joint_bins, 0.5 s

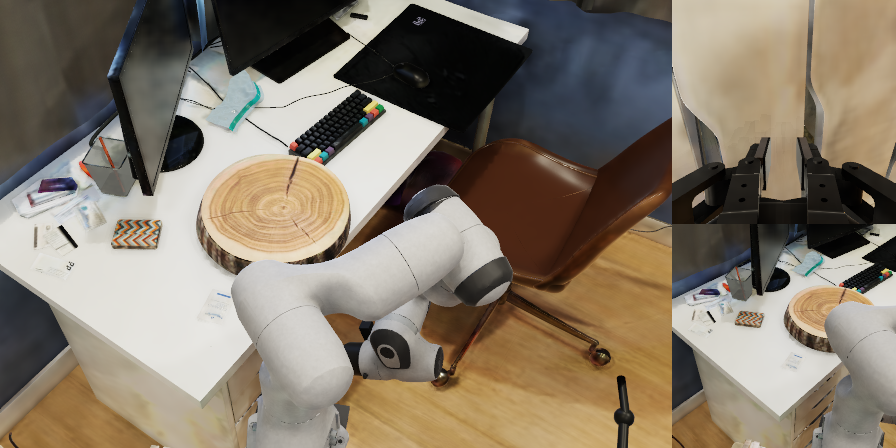R joints -50 79 15 -118 57 135 -134, 298 49 -210, 13 90 -41, -17 -38 -91, 20. Camera -575 -172 1304, 64 11 -76, 18 -98 0

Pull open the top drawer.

94 103 126 83 118 91 98 255
